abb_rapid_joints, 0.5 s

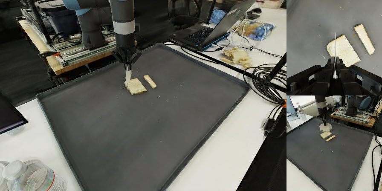R joints -204 -81 124 -132 -90 -156, 470 -61 115, 0 1 -100, 74 67 1, 3. Camera 908 -357 468, -52 46 -72, 66 75 1
MoveAbsJ [-203.9,-81.4,123.7,-132.3,-89.8,-156.3], vmax, fine, tool0;
g_MoveTo 2.8;

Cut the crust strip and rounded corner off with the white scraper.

MoveAbsJ [-203.9,-79.6,124.6,-134.9,-89.8,-156.4], vmax, fine, tool0;
g_MoveTo 0.1;
